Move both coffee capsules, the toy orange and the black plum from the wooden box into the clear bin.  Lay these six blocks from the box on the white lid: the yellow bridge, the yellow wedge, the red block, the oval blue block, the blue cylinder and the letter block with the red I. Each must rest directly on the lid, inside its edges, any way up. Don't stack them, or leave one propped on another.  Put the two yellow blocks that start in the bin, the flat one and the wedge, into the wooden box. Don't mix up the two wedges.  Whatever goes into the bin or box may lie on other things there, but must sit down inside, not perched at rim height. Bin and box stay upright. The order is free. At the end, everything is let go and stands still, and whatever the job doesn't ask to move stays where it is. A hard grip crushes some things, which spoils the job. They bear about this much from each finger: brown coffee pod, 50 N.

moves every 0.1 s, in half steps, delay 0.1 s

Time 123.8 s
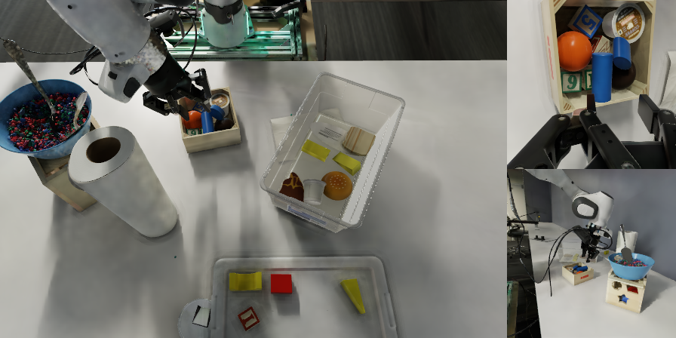C562 R465644360533594510592466516048e468527458

R482496497
R485494494
R488492492
R488492491
R488492491
R488492491
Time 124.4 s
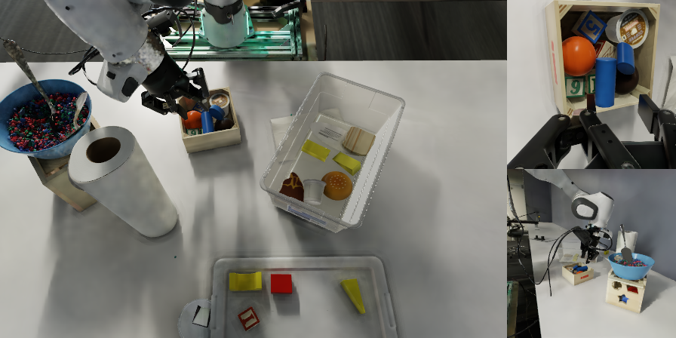C562 R464644361533594511592465516048e468527458

R492494492
R494494492
R497498495
hold
hold
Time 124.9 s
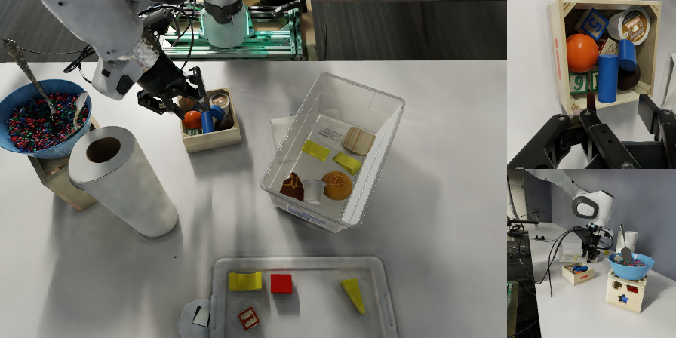C562 R463643360533594510592466516048e468527458

R498504499
R499504498
R501504498
R501504498
R501504498
